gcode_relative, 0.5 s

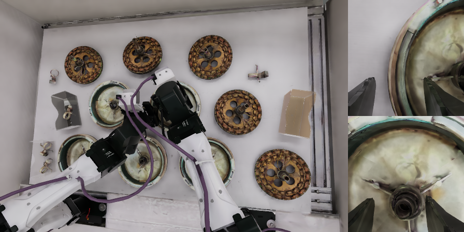R 395 -64 60, 50 42 -76, 52 -85 -13, 47. L 375 17 64, 80 -8 -59, 0 -99 15, 43. Camera 292 -197 698, 9 19 -98, 2 -98 -19

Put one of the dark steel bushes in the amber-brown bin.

T1 G91 G1 X0.8 Y0.8 Z-6.0 A0.0 B0.0 C0.2 S46.4
T2 G91 G1 X0.5 Y-1.1 Z-3.5 A0.0 B0.0 C0.0 S42.3
